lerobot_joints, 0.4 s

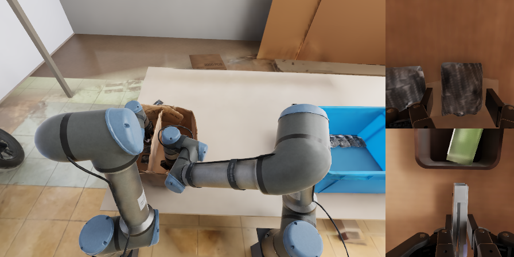R joints -22 -113 -107 -50 90 67, 331 125 36, 0 0 -100, 1 -100 0, 19. L joints -79 -107 -121 -35 82 -76, 541 285 31, 15 -11 -98, 99 -6 16, 62. Camera -122 42 917, 65 0 -76, 3 -100 3
{"right_j1.pos": -21.7, "right_j2.pos": -113.0, "right_j3.pos": -107.2, "right_j4.pos": -49.8, "right_j5.pos": 90.0, "right_j6.pos": 67.1, "right_grip.pos": 22, "left_j1.pos": -78.6, "left_j2.pos": -107.1, "left_j3.pos": -121.3, "left_j4.pos": -34.6, "left_j5.pos": 82.3, "left_j6.pos": -75.9, "left_grip.pos": 71}

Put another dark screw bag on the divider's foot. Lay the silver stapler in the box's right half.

{"right_j1.pos": -21.6, "right_j2.pos": -114.0, "right_j3.pos": -107.9, "right_j4.pos": -48.1, "right_j5.pos": 90.0, "right_j6.pos": 67.1, "right_grip.pos": 55, "left_j1.pos": -78.4, "left_j2.pos": -107.1, "left_j3.pos": -121.4, "left_j4.pos": -34.5, "left_j5.pos": 81.8, "left_j6.pos": -76.1, "left_grip.pos": 71}
